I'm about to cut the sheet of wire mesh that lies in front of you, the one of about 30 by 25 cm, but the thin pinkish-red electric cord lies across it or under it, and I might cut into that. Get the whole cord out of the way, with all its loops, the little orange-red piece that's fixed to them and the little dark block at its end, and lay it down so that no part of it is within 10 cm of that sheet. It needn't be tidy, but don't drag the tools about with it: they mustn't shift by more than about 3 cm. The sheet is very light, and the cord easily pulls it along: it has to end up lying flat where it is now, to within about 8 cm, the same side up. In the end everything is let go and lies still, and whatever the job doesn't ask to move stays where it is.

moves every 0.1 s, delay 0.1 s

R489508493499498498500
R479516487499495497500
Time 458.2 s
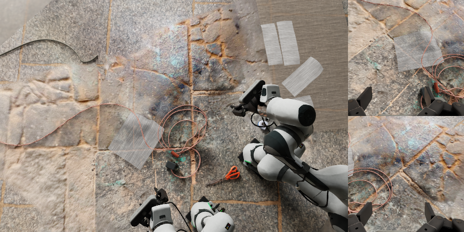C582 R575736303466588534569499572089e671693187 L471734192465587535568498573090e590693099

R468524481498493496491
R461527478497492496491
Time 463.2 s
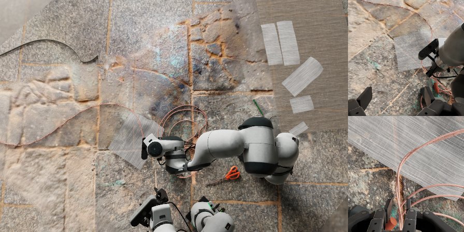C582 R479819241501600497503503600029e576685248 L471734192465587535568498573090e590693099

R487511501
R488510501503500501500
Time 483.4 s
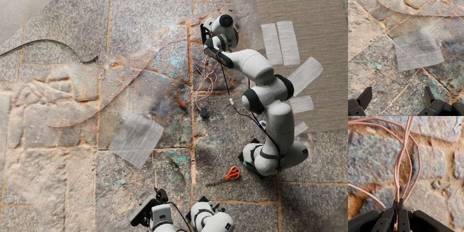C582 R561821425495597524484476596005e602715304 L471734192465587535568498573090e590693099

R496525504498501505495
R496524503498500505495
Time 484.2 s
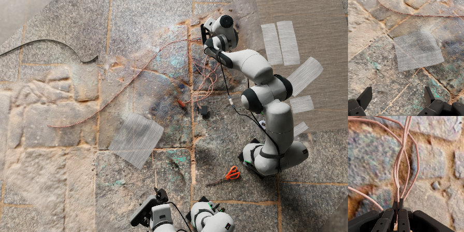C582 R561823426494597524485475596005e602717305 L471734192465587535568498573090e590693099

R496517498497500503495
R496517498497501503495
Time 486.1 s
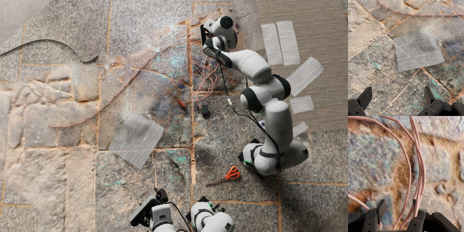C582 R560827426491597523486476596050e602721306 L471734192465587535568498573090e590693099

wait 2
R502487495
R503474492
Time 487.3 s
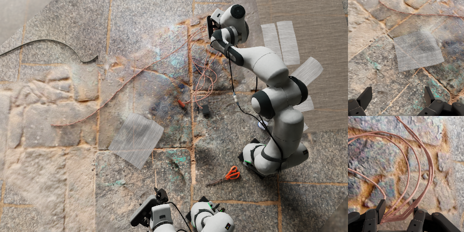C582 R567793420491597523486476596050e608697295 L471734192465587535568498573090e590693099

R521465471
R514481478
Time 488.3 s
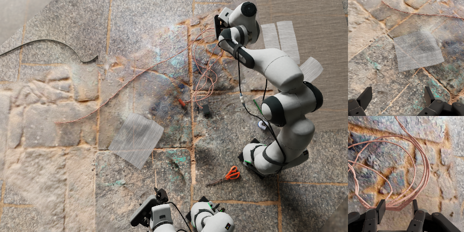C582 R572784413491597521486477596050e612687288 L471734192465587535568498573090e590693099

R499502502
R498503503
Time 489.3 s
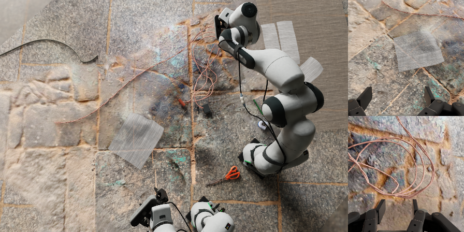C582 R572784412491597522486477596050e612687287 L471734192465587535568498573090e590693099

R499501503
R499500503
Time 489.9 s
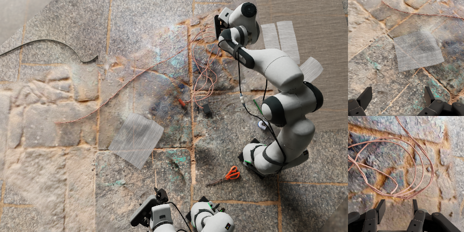C582 R572784413491597522486477596050e612688288 L471734192465587535568498573090e590693099

hold
hold
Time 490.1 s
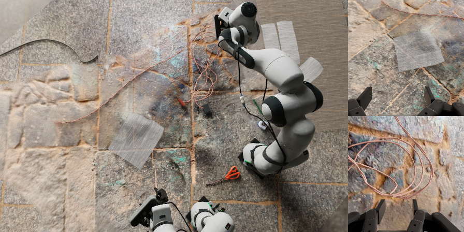C582 R572784413491597522486476596050e612688288 L471734192465587535568498573090e590693099

hold
hold
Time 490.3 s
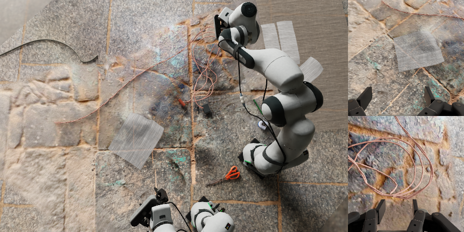C582 R572784413491597522486476596050e612688288 L471734192465587535568498573090e590693099

hold
hold
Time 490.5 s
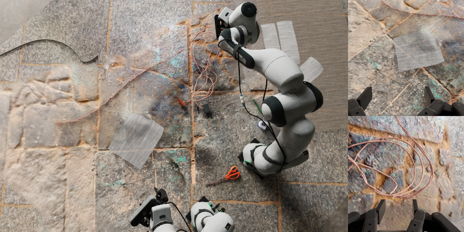C582 R572784413491597522486477596050e612688288 L471734192465587535568498573090e590693099

hold
hold
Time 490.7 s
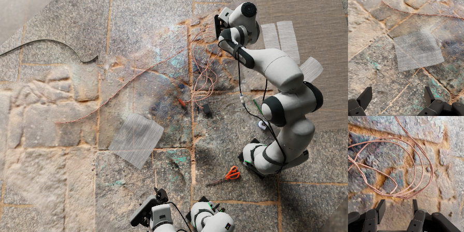C582 R572784413491597522486477596050e612688288 L471734192465587535568498573090e590693099

hold
hold
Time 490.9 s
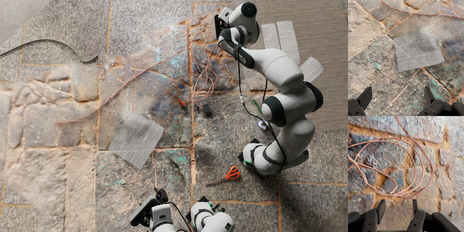C582 R572784413491597522486477596050e612688288 L471734192465587535568498573090e590693099

hold
hold
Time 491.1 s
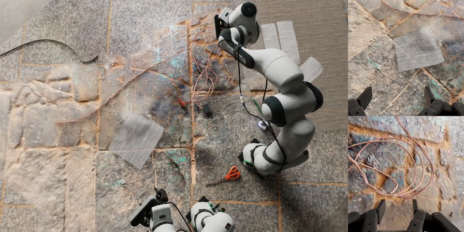C582 R572785413491597522486477596050e612688288 L471734192465587535568498573090e590693099

done
